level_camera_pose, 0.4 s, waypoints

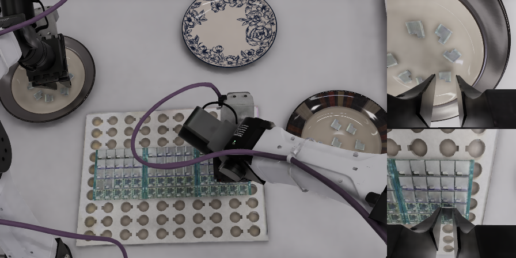R 16 806 226, -1 93 36, 100 1 1, 16. L -362 816 441, -2 95 32, 99 -3 13, 28. Camera 854, -7 93 36, 100 8 0
R504702306499593536600501501016 L410704360498595532599497513028

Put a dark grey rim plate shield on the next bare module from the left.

R504704305499594535600501501010 L409707360497595532599498514029
